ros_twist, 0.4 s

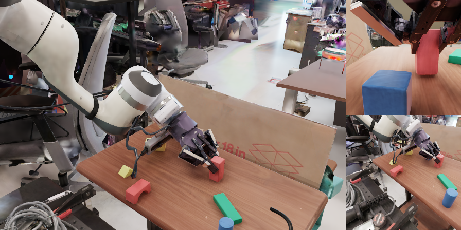R 632 -24 44, 9 -82 -57, -99 -10 -1, 29. Camera 52 -398 546, 66 60 -46, 67 -74 0

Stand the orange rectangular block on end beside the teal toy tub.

twist: {linear: {x: -0.001, y: 0.001, z: -0.001}, angular: {x: 0.00, y: 0.00, z: 0.00}}
gripper: {position: 0.000}
